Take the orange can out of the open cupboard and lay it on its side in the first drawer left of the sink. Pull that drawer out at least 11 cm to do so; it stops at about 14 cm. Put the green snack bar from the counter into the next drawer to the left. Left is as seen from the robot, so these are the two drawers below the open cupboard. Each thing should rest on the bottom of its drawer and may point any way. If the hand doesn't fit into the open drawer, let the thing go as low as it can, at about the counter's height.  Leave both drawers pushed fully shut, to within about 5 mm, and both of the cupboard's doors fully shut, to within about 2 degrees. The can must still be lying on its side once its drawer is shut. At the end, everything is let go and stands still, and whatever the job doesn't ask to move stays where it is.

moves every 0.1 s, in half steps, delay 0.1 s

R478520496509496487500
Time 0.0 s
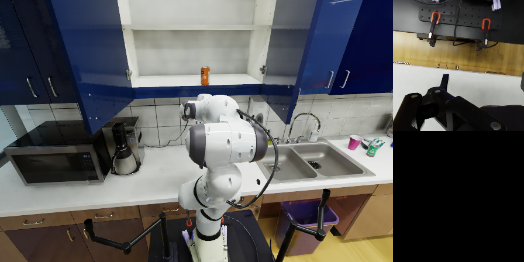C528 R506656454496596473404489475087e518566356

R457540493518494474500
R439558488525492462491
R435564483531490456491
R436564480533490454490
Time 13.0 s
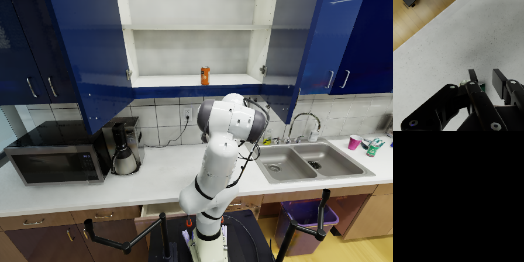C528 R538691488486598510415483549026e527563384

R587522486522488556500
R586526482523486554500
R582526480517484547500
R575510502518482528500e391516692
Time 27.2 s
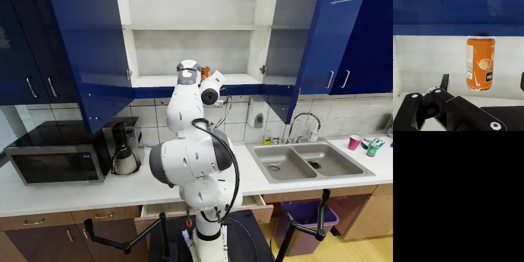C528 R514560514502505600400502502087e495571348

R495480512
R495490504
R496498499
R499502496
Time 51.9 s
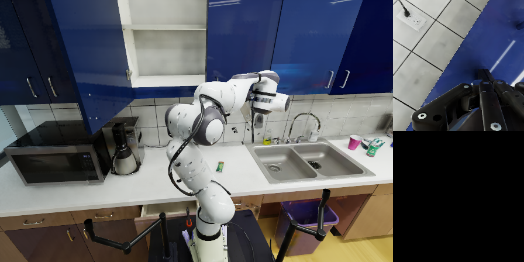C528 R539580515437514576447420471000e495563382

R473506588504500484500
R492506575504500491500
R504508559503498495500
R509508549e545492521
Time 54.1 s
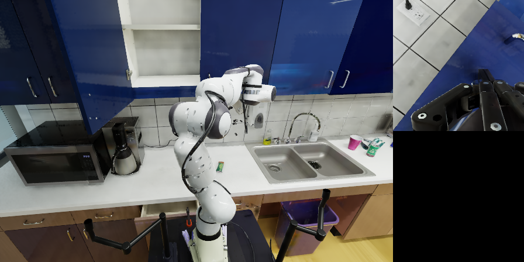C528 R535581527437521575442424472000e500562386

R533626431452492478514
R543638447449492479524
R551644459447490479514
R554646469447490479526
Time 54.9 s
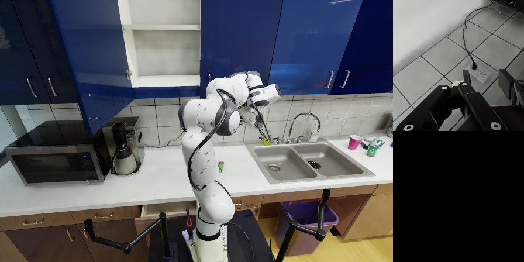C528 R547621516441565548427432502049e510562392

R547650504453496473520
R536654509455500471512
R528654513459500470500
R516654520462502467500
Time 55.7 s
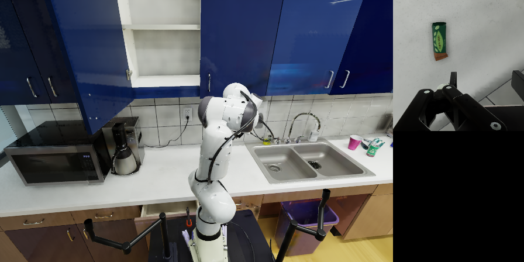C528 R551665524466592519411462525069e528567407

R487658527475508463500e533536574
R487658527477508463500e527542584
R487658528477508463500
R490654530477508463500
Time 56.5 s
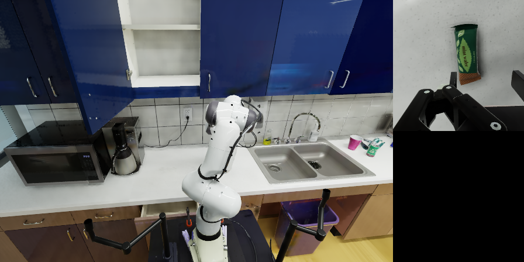C528 R542707533496600501407496537069e535580429

R529500500498500492500
R528494494498498492500
R520496490498498492500
R513498488496498493500
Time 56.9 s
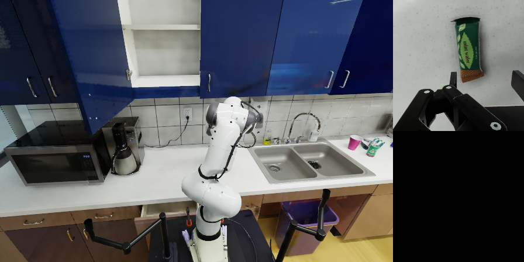C528 R545707535498600501407498538069e535581432

R506498490
R501498489
R498498492
R499496496
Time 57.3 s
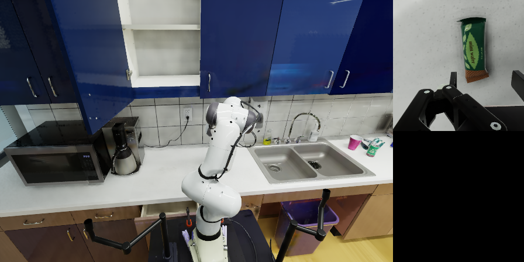C528 R546708534500600500407500537069e535581432

R501496496
R501496498
hold
hold
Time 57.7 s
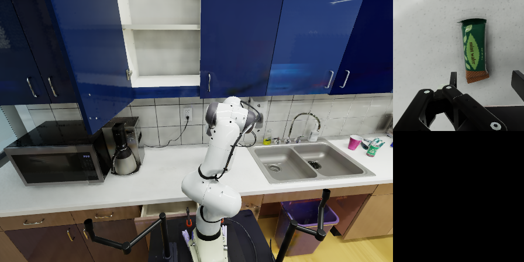C528 R546707533501600500407501537069e535581432

hold
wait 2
R495548491501494502500
R493594483501490502500
R492630486501488502500
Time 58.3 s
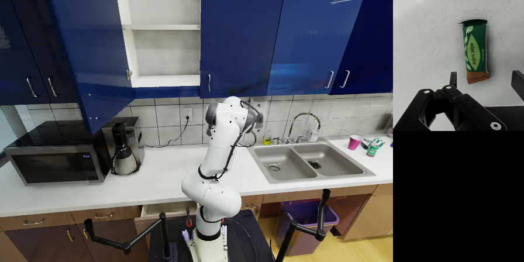C528 R546710532501600499407502536069e535583433

R492650494503490503500
R493632504503494503500
R495608512505496503500
R496566516
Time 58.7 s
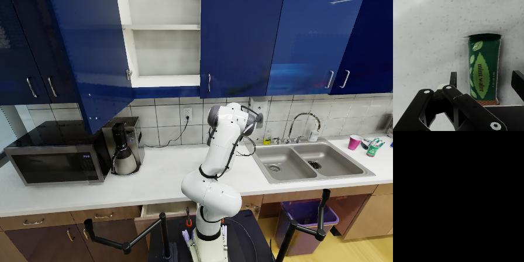C528 R545729528501600497405501532069e538588438

R498534521
R498514523
R500506523
R500508521
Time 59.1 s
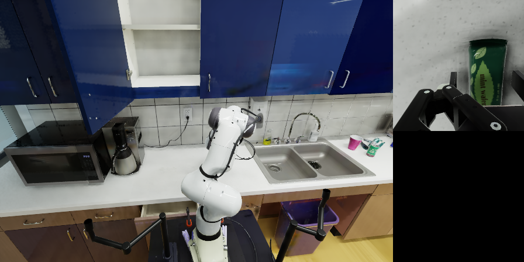C528 R545732529501600498405501532069e539591440

R501510518
R500510515
R499510511
R500508506
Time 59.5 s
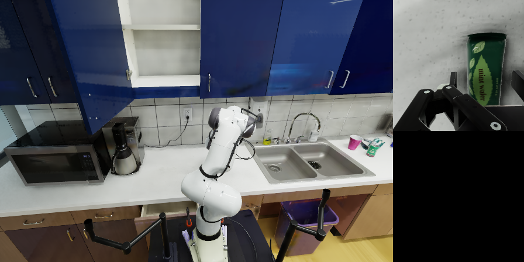C528 R545732530500600500405500532069e539592441

R499504504
hold
hold
hold
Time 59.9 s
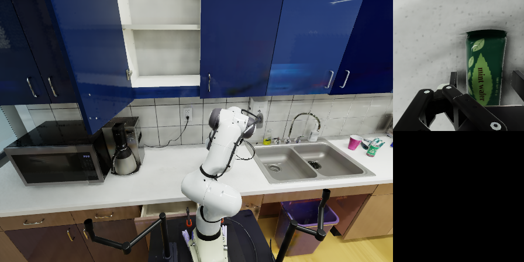C528 R545733531500600500405500532069e539592441

hold
hold
R499498498500500500460
R499498498500500500460
R499498498500500500460
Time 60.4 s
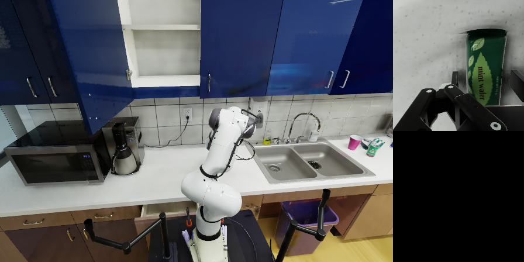C528 R545733531500600500405500532056e539592441

R499498498500500500460
R499498498500500500460
R499498498500500500460
R499498498500500500460
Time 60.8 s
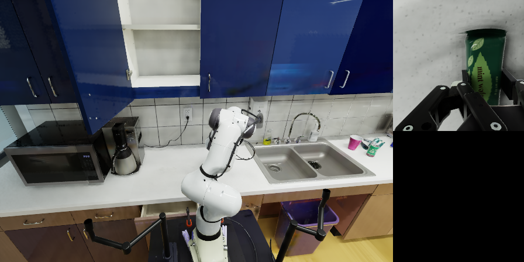C528 R545733531500600500405500532043e539592441

R499498498500500500460
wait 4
R491452490
R481406484
R444386472505486496490
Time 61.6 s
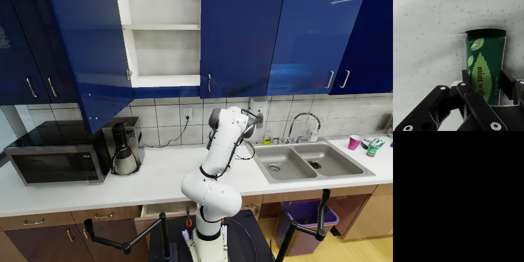C528 R544730532500600501405500531043e538590439

R413382456509476495490
R383410443514464492490
R369440439518456491490
R370464441522450490490
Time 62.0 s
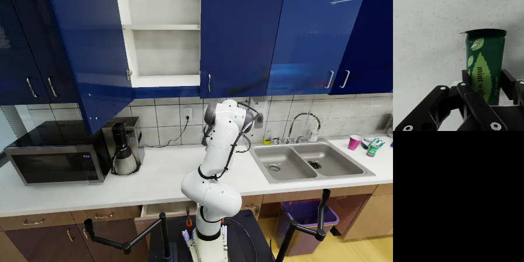C528 R529715530503600509402501519043e531580432

R370474442522450490490
R374474448524450489490
R375472453524452489490
R376470455523452487490
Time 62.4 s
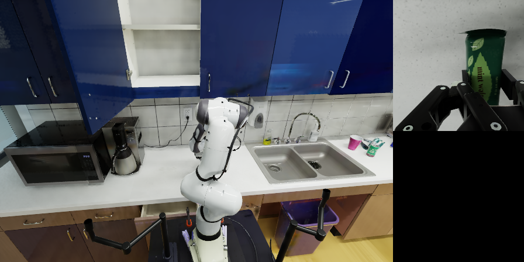C528 R507713524503598522400505492043e523574426

R380470456523454487490
R383472453523454487490
R387472450522454488490
R393476444520452488490
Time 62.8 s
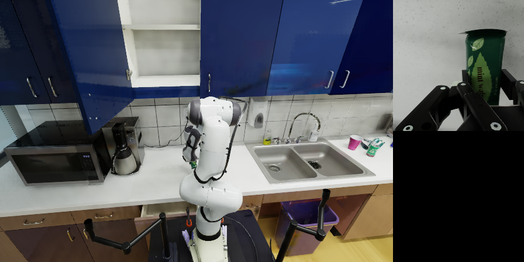C528 R487711518502594534406513468043e515571422

R397478441518452489490
R403482435515452488490
R409484432513452486490
R415488426508452485490
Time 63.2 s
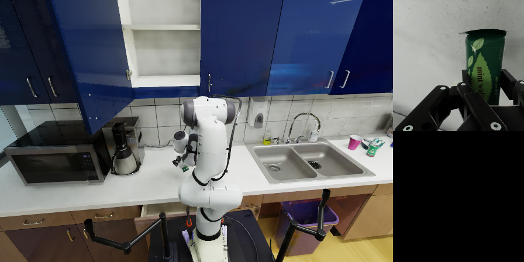C528 R470710508498591541419522446043e509570419

R418490421508450485490
R426494411506450484490
R430498403504450484490
R440502396502450483490
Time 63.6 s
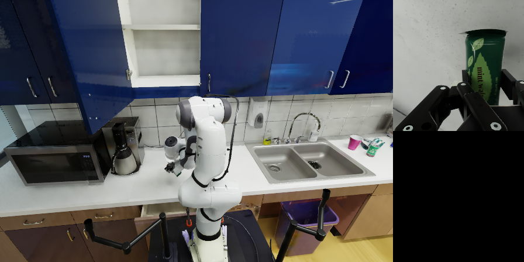C528 R457711494494591541437528428043e505568415

R447504392499450480490
R458508385498448478490
R464510383497448474490
R470512382497448474490
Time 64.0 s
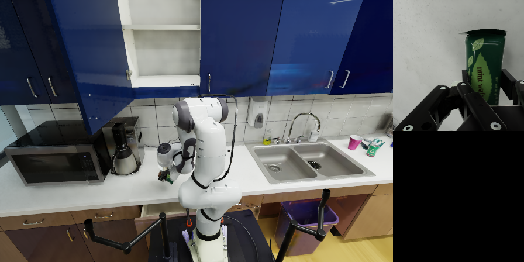C528 R447714476491593537460530414043e502567410

R471512381496448472490
R473512381496448472490
R474512383496450472490
R472526390497450474490
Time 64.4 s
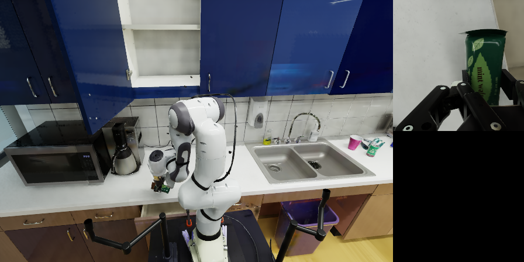C528 R441717457493595530486529405043e499566406

R469540394496452476490
R471570431497466482490
R471598464497478488490e437554602
R476608494496490493490e432566622
